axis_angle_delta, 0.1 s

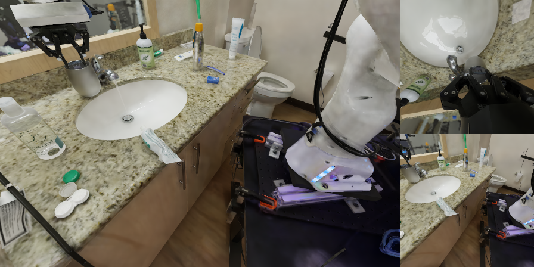R 783 -111 127, 12 -12 -99, 71 71 0, 40. Camera 301 339 355, 9 -70 -71, -98 -17 5

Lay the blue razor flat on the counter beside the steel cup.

position: 0.1 0.1 0.2; rotation: -0.89 0.46 0.06 0.2; gripper: 0.0
